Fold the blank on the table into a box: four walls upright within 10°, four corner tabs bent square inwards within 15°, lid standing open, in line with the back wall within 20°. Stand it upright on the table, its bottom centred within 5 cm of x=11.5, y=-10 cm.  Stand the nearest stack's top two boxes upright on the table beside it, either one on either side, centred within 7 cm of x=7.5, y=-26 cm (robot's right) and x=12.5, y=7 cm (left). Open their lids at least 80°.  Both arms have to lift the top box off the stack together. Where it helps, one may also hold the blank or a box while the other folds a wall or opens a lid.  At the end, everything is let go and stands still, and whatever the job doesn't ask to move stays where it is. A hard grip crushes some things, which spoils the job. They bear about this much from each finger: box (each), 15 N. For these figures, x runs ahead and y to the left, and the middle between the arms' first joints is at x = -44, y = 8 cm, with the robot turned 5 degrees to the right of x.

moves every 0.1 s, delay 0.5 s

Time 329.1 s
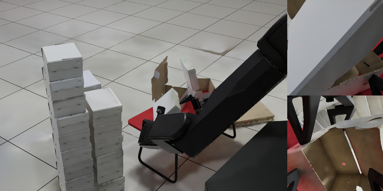C529 R532701559406533490466414537089e638647592 L520707552531529590594502467097e526643456

R499497519502503500500
R500498519502503500500
R499498518502503500500
R499498517502503500500
R499498517502503500500
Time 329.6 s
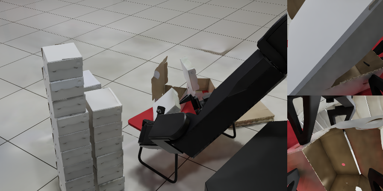C529 R532701560406532489466413536090e638646592 L520707553531529590594502467097e526643456

R499498518502503500500
R499497518502503500500
R500498518502503500500
R499497517502503500500
R499497517502502500500
R499497517
R499497517502503500500
R499498516502503500500
R499498516501503501500
R500498516
R499498514
R499499514
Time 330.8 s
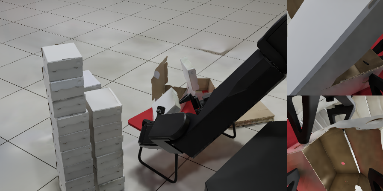C529 R532701560406533489466413536090e638646592 L520707553531529591594502467097e526643456

R499499513
R499499512
R499499511
R499500510
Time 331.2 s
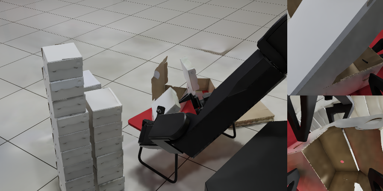C529 R532700561406532490466413536090e638646593 L520707553531529591594502467097e526643456

R499500510
R499500510
R499500510
R499500510
